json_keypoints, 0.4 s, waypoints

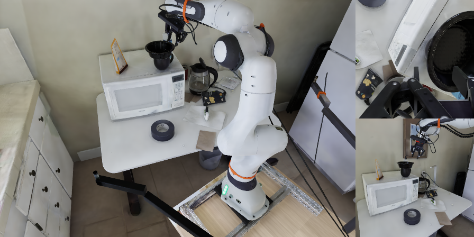R 715 -136 530, 30 8 -95, 92 25 31, 53. Camera -293 542 1059, 60 -42 -68, -58 -82 0
{"arm": {"points": [679.0, -145.6, 643.7, 681.0, -145.1, 518.3, 748.1, -127.0, 540.8]}}

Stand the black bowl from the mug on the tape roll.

{"arm": {"points": [702.6, -140.7, 571.2, 705.4, -140.1, 445.9, 771.9, -122.1, 468.5]}}
